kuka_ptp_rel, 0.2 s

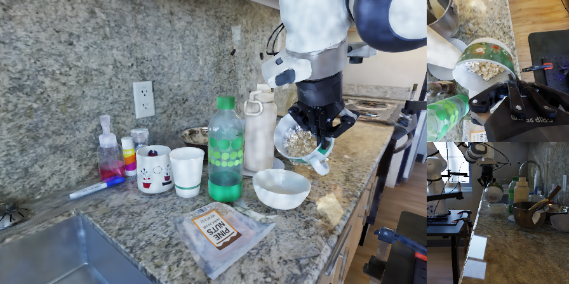R joints -10 -23 14 -160 -30 130 -59, 345 -67 168, -4 -47 -88, -99 12 -2, 6. Camera 207 445 330, 62 -72 -32, -76 -65 0

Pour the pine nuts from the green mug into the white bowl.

PTP_REL {A1 0.32, A2 -0.09, A3 -0.36, A4 0.00, A5 -0.28, A6 -0.04, A7 0.17}
GRIP(0.5)
